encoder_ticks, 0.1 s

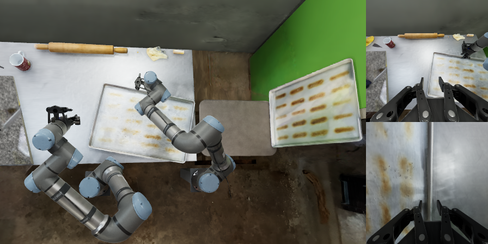R joints -49 -129 -82 -59 90 -39, 619 8 37, 0 0 -100, 98 -18 0, 45. L joints -46 -54 -110 -87 71 40, 372 404 418, 45 -2 -89, 0 -100 2, 46. Camera 158 5 1632, 15 -14 -98, -2 -99 14
1489,584,1115,1373,3073,1604,45,1529,1436,791,1063,2853,2506,46

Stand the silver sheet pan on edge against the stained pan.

1489,580,1109,1383,3073,1605,46,1529,1436,791,1063,2853,2506,46
